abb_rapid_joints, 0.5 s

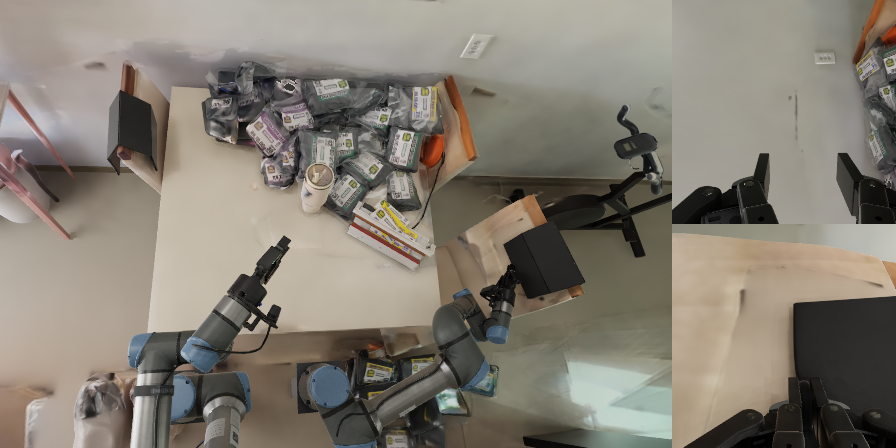R joints -156 -172 -55 41 129 -87, 398 -1037 30, 89 -45 -6, 0 -13 99, 9. L joints -90 -48 -133 1 52 89, 319 -71 579, 80 -61 0, 0 0 -100, 48. Camera 1 -10 1494, 37 -19 -91, -7 -98 17
T_ROB_R: MoveAbsJ [-156.1,-171.7,-54.7,41.4,128.9,-87.4], vmax, fine, tool0;
T_ROB_R: g_MoveTo 9.1;
T_ROB_L: MoveAbsJ [-89.6,-47.7,-132.7,0.6,52.2,89.0], vmax, fine, tool0;
T_ROB_L: g_MoveTo 48.0;

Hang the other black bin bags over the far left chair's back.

T_ROB_R: MoveAbsJ [-156.1,-171.1,-55.3,41.4,128.9,-87.4], vmax, fine, tool0;
T_ROB_R: g_MoveTo 0.0;
T_ROB_L: g_MoveTo 48.3;
